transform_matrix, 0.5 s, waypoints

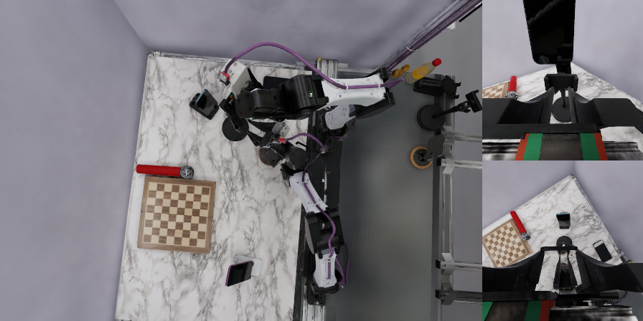R 367 -277 347, 70 -34 -63, -49 -87 -7, 71. L 322 -252 178, 86 -48 20, -47 -88 -8, 33. Camera 333 -54 1054, 1 -8 -100, -100 -8 0
right matrix: 0.528 -0.488 0.695 0.367 -0.355 -0.870 -0.342 -0.277 0.772 -0.066 -0.632 0.347; gripper: 0.071
left matrix: -0.216 -0.470 0.856 0.322 0.028 -0.879 -0.476 -0.252 0.976 -0.079 0.203 0.178; gripper: 0.033

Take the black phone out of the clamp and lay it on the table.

right matrix: 0.526 -0.489 0.696 0.368 -0.357 -0.870 -0.341 -0.277 0.772 -0.069 -0.632 0.347; gripper: 0.030
left matrix: -0.231 -0.490 0.840 0.321 0.058 -0.869 -0.491 -0.253 0.971 -0.065 0.229 0.186; gripper: 0.032
